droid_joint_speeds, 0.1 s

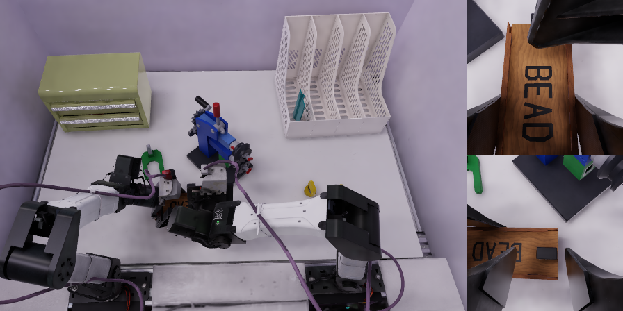R joints 78 103 70 -33 56 65, 199 48 110, 86 5 -51, 3 -100 -5, 59. L joints -13 79 27 -10 62 60, 201 121 55, 1 -91 -41, -100 -1 0, 75. Camera -165 16 952, 51 -4 -86, -4 -100 2

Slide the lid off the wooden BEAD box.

[0.00, 0.01, 0.00, 0.02, 0.00, -0.01, 0.31, 0.00, 0.00, 0.00, 0.00, 0.00, 0.00, 0.43]
